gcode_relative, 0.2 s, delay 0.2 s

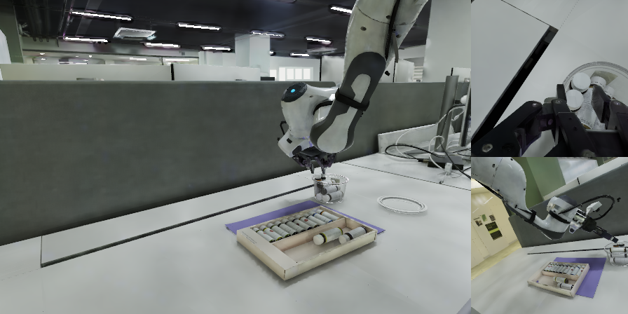R 734 -242 97, 23 -61 -76, -89 -45 9, 28. Camera 150 499 354, 80 -55 -22, -57 -82 -2

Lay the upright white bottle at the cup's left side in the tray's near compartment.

G91 G1 X-0.4 Y-0.6 Z-0.9 A0.0 B0.0 C0.0 S28.3
